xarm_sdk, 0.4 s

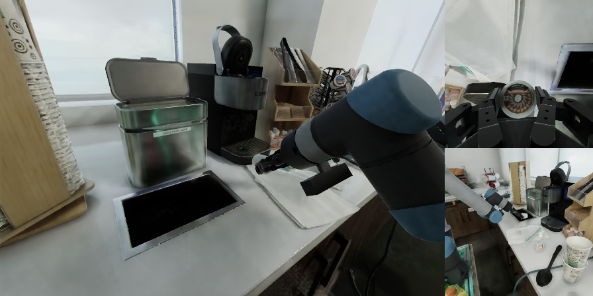R 513 152 98, 68 -19 -70, 13 98 -15, 46. Camera 264 484 324, 73 -53 -42, -57 -82 5
arm.set_servo_cartesian([513.0, 152.2, 97.5, -168.2, 44.1, -179.1])
arm.set_gripper_position(455)

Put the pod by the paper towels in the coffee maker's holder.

arm.set_servo_cartesian([522.8, 145.1, 141.2, -191.2, 41.2, -213.1])
arm.set_gripper_position(57)
